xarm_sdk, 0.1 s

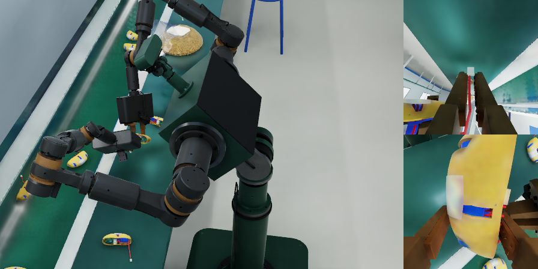R 419 -60 141, -17 47 -87, 49 80 34, 36. L 449 -25 108, -17 -62 -76, 96 7 -27, 5. Base. Camera -48 1417 1331, 13 -78 -61, -99 -16 0
right.set_servo_cartesian([419.2, -59.7, 141.4, 158.6, -21.3, 157.0])
right.set_gripper_position(421)
left.set_servo_cartesian([448.6, -24.6, 108.0, -160.4, 35.8, 106.1])
left.set_gripper_position(60)
base.move(0.0, 0.0, 0.0)

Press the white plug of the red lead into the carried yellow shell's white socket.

right.set_servo_cartesian([421.2, -61.6, 143.1, 158.7, -21.3, 155.3])
right.set_gripper_position(339)
left.set_servo_cartesian([451.5, -21.3, 117.5, -154.0, 35.2, 116.4])
left.set_gripper_position(27)
